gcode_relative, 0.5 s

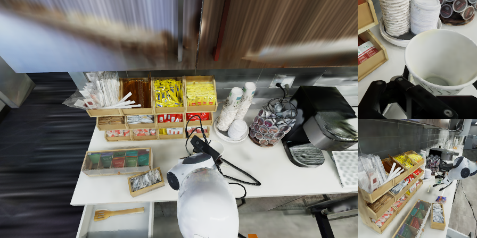R 553 -187 163, 61 -59 -53, -69 -72 0, 81. Camera 160 -2 943, 61 0 -79, 1 -100 1

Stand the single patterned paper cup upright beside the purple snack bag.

G91 G1 X4.9 Y104.4 Z-7.7 A0.0 B-0.1 C16.5 S80.5
